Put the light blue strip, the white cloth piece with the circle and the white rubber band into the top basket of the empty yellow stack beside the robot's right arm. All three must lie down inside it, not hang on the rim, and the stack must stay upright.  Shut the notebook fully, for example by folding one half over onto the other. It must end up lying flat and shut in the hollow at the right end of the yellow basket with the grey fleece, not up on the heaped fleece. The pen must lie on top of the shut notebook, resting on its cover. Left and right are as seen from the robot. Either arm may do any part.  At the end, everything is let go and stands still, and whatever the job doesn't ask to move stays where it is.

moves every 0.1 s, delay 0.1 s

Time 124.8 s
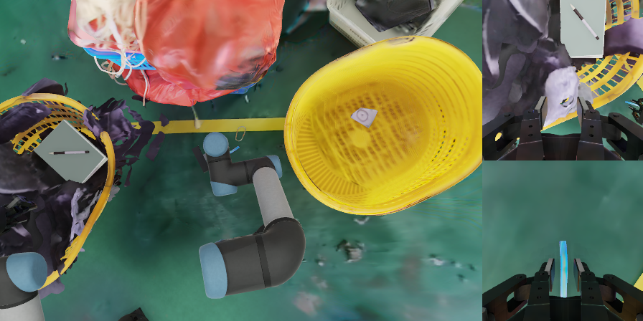C584 R486862296500600499456501590024 L364755250514598515568480571035

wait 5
R500501501
hold
R501503501
R501503500
R501504500
R501504500
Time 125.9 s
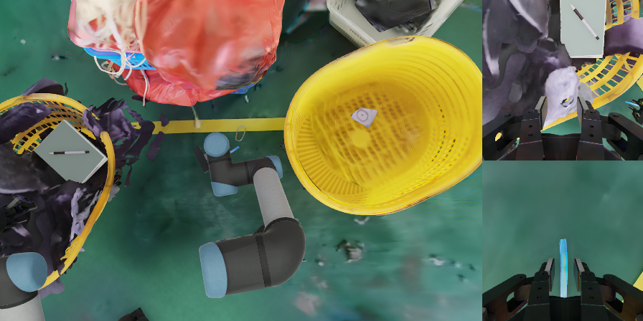C584 R486862296500600500456500590024 L364755250514598515568480571035

R501504500
R501504500
R501504500
R500503500
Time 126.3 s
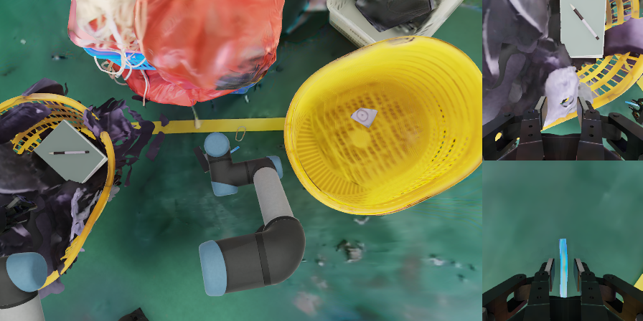C584 R487863296500600500456500590024 L364755250514598515568480571035

R500503499
R500502499
R500502499
hold
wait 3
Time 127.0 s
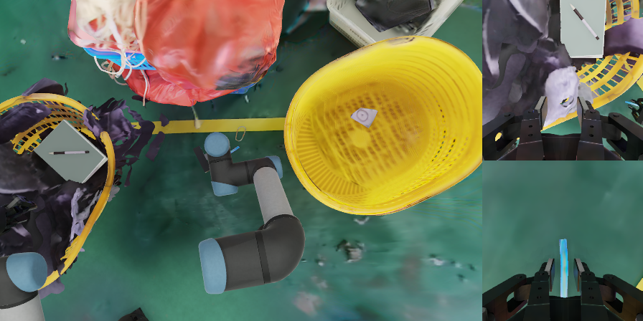C584 R487863296500600499456501590024 L364755250514598515568480571035

hold
hold
hold
R500500499
hold
hold
hold
hold
hold
R500499499
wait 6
R500499500
hold
hold
hold
hold
R500500500500500500476
R500500500500500500476
R500500500500500500476
